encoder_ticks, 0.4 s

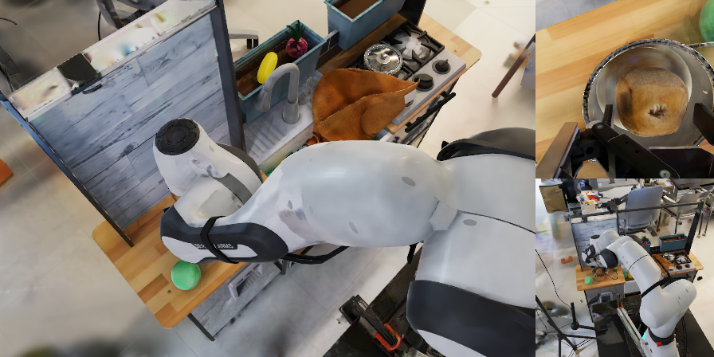R joints 25 70 -9 -69 11 139 31, 690 231 61, 0 1 -100, 31 95 1, 82. Camera 345 360 944, 34 -30 -89, -67 -74 0
2327,2843,1950,1257,2178,3628,2404,82

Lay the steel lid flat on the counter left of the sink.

2320,2719,1930,1112,2177,3649,2372,82
